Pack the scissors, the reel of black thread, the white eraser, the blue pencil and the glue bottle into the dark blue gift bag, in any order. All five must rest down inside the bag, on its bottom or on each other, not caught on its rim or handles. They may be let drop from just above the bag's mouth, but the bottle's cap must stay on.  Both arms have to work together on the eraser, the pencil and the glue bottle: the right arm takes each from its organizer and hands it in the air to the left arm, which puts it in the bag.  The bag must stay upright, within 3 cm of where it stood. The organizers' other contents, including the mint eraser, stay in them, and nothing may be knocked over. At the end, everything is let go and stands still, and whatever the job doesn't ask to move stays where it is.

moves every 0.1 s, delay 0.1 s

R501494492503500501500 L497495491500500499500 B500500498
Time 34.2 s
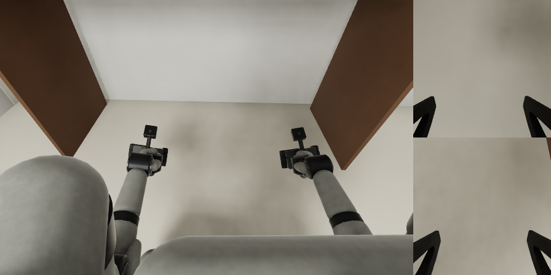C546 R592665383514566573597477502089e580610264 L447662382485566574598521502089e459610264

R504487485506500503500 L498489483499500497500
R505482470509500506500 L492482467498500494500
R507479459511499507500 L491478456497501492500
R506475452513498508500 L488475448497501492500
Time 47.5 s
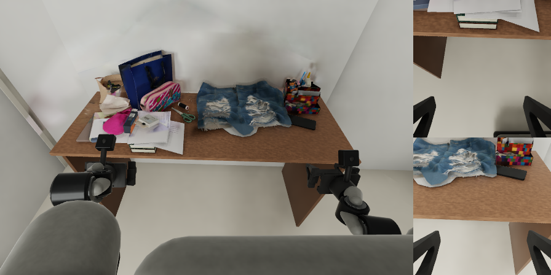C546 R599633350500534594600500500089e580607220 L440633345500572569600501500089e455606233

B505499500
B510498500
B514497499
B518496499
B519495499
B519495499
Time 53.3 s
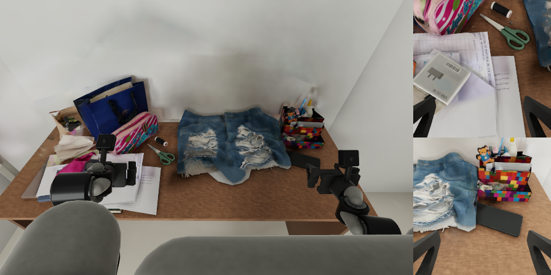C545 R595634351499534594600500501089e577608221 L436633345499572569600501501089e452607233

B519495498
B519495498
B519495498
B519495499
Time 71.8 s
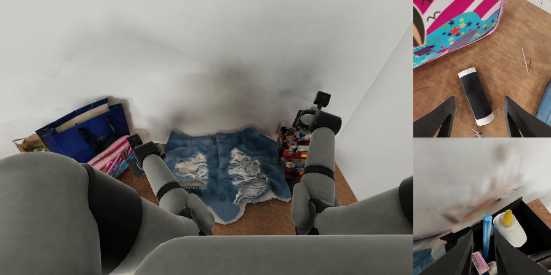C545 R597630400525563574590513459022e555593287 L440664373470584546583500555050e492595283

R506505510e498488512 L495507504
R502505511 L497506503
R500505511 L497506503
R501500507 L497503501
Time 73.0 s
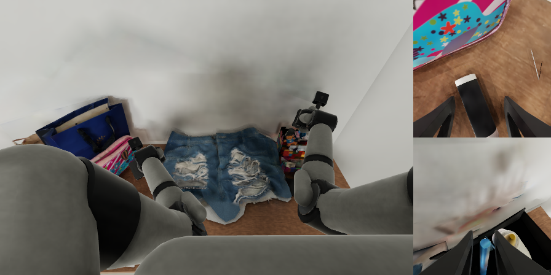C545 R600633405525562574591512459022e556588293 L439668374469583546583500555050e489594285

hold
R500499500500500500478 L499499500500500501460
R500500500500500500478 L499499500500500501460
R500500500500500500491 L499499500500500500465
R500499500500500500494 L500499500500500500481
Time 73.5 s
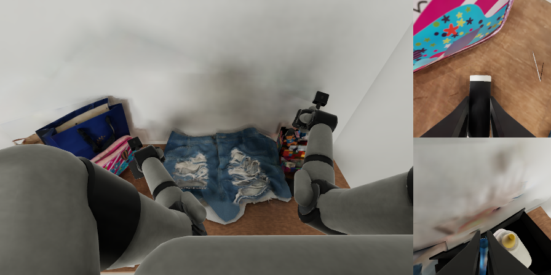C545 R600633405525562574591512459006e556588293 L438668374469583546583501555020e489594285

R500499500500500500494 L501499500500500500481
R500499500500500500494 L501500500500500500481
R502490502 L501494500501501500490
R504480504 L502487499502503501490
R507469507 L503476499504506501490
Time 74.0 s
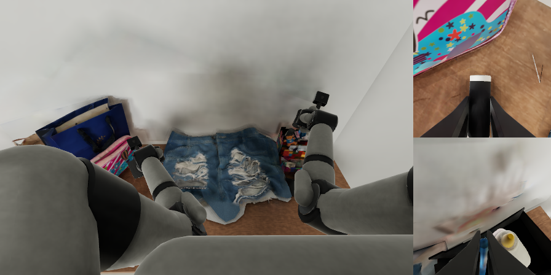C545 R600633405525563573591511459006e557587293 L437666374468582547584501555020e490595283

R509458511 L507474495505508501490
R508450509504497498494 L504471493506508501490
R505448506504495496494 L504470492506509501490
R500444499505490493494 L498466492506510502490
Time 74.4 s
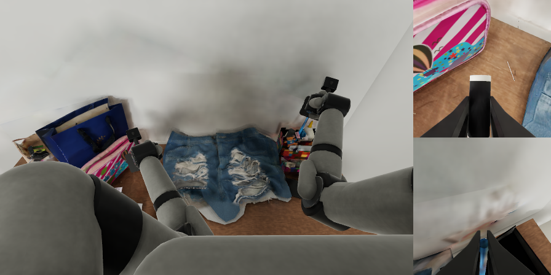C545 R603617407525561575591511461006e559586294 L440653374473577558590498544020e492600275

R493441495506486491494 L498464495506511502490
R484445488507483490494 L494461497506512503490
R473460481505481491494 L494460499506513503490
R455484479503480495494 L490458501507513502490
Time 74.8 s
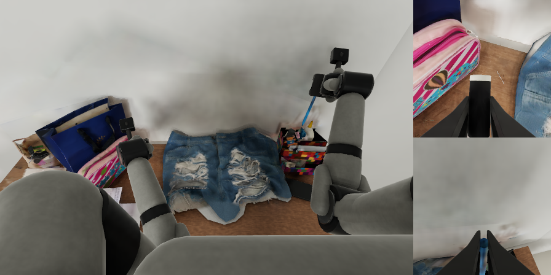C545 R597592406513550586599503483006e565590290 L439637373481570569596497529020e485605267

R445498479502480499494 L490458503507514501490
R439507478500480501494 L488457504506514501490
R441506478500481501494 L485453505507514502490
R441502479502481501494 L486450507508514502490
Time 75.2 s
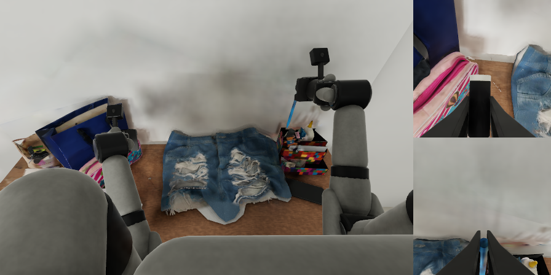C545 R571589397485546588599501516006e571597279 L434619374497563578600497507020e470606263

R440502479502480501494 L487452506507514502490
R441503479502480501494 L485454507507516502490e458487502
R440501479502481501494 L483454509508517502490e458484503
R440500479502481501494 L473462512507517502490
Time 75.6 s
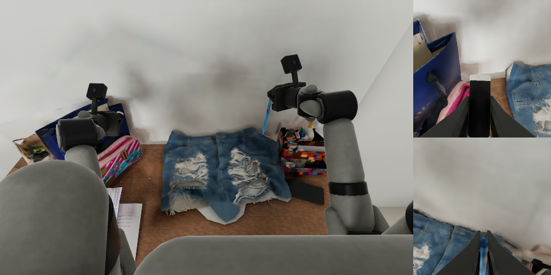C545 R545591389460543581590502543006e573599273 L428601377514554583599499484020e455601265

R439500479503480501494 L470472515505519501490
R441500480503480501494 L463483517504519500490
R440500479502480501494 L461488519503518500490
R440499480502481501494 L462494518502516499490
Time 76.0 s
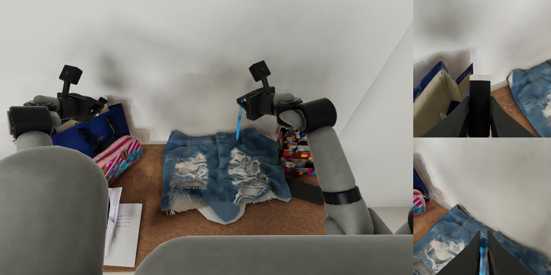C545 R520591380438540567574502567006e574599272 L414595384537549579591500458020e440590270

R440498481503481501494 L464494518503516499490
R446497483503482501494 L474500514502512500490
R452498485503484500494 L485506510501508500490
R464497490502488500494 L496509506501505499490
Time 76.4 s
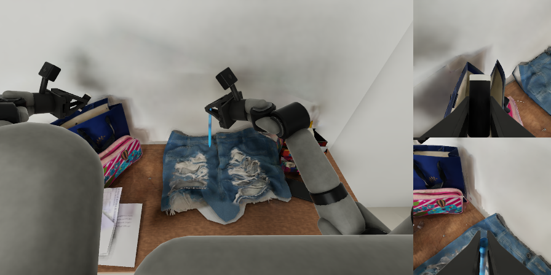C545 R499592372423537552556502583006e574598274 L402596389548547574583501445020e432579278

R472496493502491500494 L500512501
R485495498502495500494 L503504501
R495495501 L503502500
R498496501 L503500500
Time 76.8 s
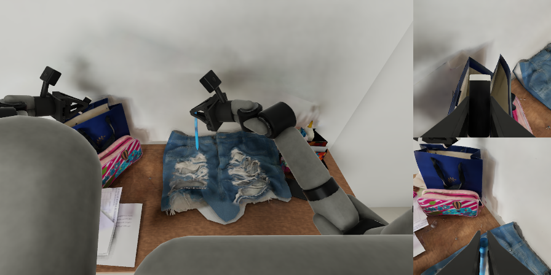C545 R490592369418537544547501588006e574596277 L401599389550547573582501443020e432576280

R499497501 L503500500
R498497501 L502500501
R498496501 L502499501
R499497500 L502500500
hold
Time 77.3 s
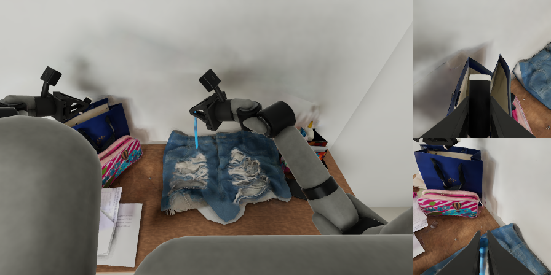C545 R490592370418536543547500588006e573596277 L401600389551547573582501443020e432576280

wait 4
L501499500500500500522
L500499500500500500522
L500499500500500500518
hold
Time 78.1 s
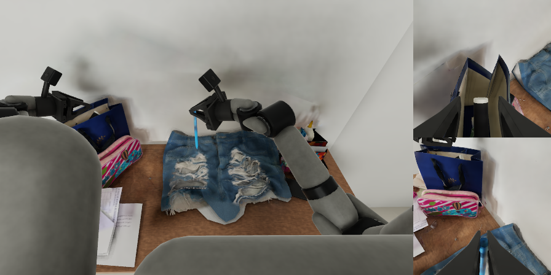C545 R490592370418536543547500588006e573596277 L402600389551546573582501442039e432576280

L510496496501501500500
L519494491501502499500
L534491482502503497500
L542492474503504496500
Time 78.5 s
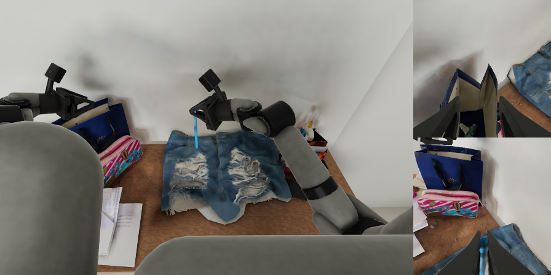C545 R490592370418536543547500588006e573596277 L410595387554544572580502440040e435582275

L552494472503506496500
L555498472502506496500
L557503474503507496500e515525468
L557508476503507496500e516521469
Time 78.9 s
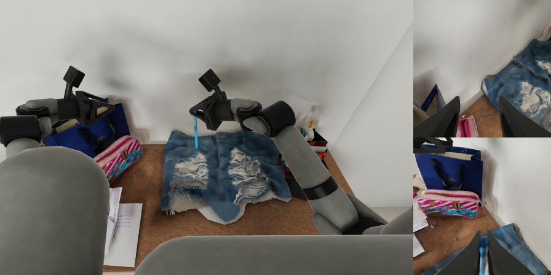C545 R490592370418536543547500588006e573596277 L434592377564536568572502431040e441594264

L557515478501506497500
L559515479502506497500
L558515480502506497500
L557515480502506497500
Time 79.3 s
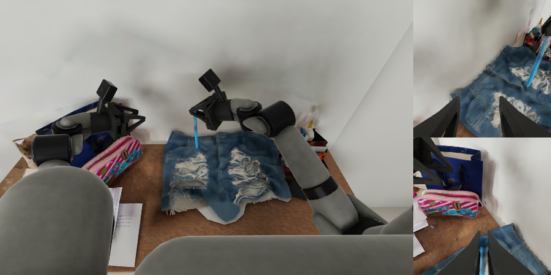C545 R490592370418536543547500588006e573596277 L456597369571532562566501425040e447601255

L554513484502505497500
L550513488502504498500
L541511499502503499500
L533509507
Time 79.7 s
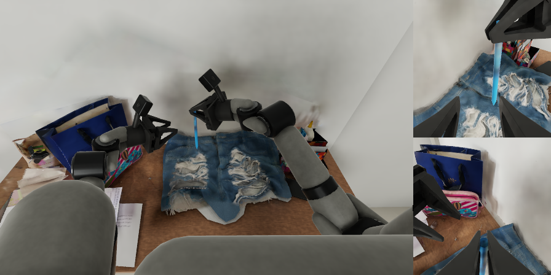C545 R490592370418536543547500588006e573596277 L482604363579527555557499418040e454606248

L523508514e500498509
L519507517e498497513
L515505517
L514505515
